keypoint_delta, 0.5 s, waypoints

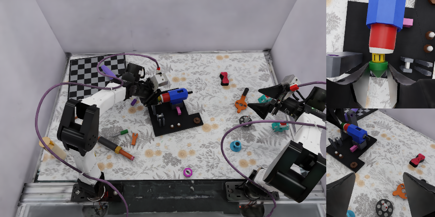R 341 729 483, -77 8 63, 64 0 77, 80. L -52 862 566, 68 68 28, 37 1 -93, 29. Camera 963, -2 86 51, 100 2 0

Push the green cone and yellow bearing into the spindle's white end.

R500500500497500496503500503 L497501498498497507510499481
